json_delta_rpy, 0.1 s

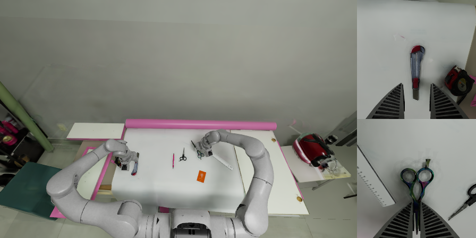R 624 -110 38, 33 17 -93, -46 89 0, 11. L 459 379 106, 27 1 -96, -3 100 1, 52. Camera -101 58 1227, 66 0 -75, 3 -100 2

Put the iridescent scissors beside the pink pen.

{"right": {"position": {"x": 1.1, "y": -0.1, "z": 3.9}, "rotation": {"roll": 0.0, "pitch": -0.1, "yaw": 0.0}, "grip": 0.00}, "left": {"grip": 0.45}}
